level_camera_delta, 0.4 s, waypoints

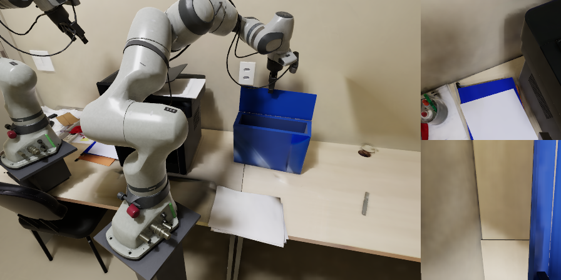R 304 455 1086, 7 96 26, -26 27 -93, 88. L -613 252 1154, 24 88 40, 84 2 -54, 88. Camera 841, 0 58 81, 100 0 0

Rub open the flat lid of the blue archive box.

R504502512494500501499
